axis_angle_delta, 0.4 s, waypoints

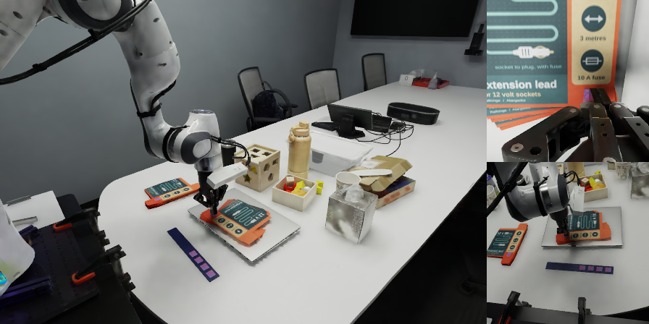R 548 20 59, 2 -3 -100, -100 -9 -1, 4. Camera 123 -661 629, 57 69 -44, 77 -64 -2

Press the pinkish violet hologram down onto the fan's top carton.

position: 0.3 0.3 -2.0; rotation: 0.05 -0.97 0.23 1.1; gripper: 0.4
